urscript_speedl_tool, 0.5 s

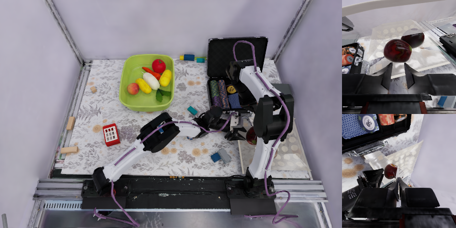R 356 806 491, 57 82 -5, 82 -57 -4, 2. L 325 910 423, 96 11 -24, -24 6 -97, 39. Camera 950, -2 86 51, 100 2 0

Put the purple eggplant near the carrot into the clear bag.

speedl(in_tool([0.000, 0.001, 0.000, -0.01, -0.01, -0.01]), a=5) # right
rq_move(255) # right
speedl(in_tool([0.013, -0.017, 0.060, 0.16, 0.08, 0.08]), a=5) # left
rq_move(143) # left
